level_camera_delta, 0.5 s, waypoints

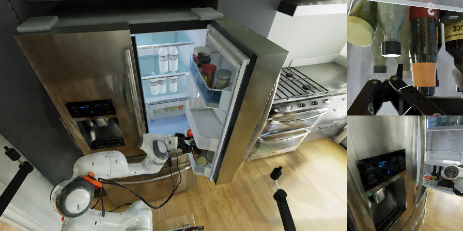R 113 859 678, 83 46 33, -37 -1 93, 70. Camera 1097, 0 68 73, 100 0 0

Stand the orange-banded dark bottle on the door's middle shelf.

R554509527502502492501
